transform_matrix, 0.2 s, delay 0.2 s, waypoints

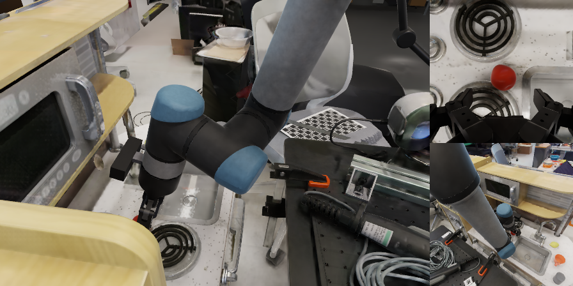R 614 -58 56, 29 2 -96, 8 -100 0, 85. Camera 394 322 558, 17 -78 -60, -98 -21 0
matrix: 0.954 0.076 0.290 0.614 0.071 -0.997 0.025 -0.058 0.291 -0.003 -0.957 0.056; gripper: 0.085

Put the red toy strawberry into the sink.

matrix: 0.957 0.076 0.281 0.625 0.074 -0.997 0.019 -0.057 0.282 0.002 -0.959 0.048
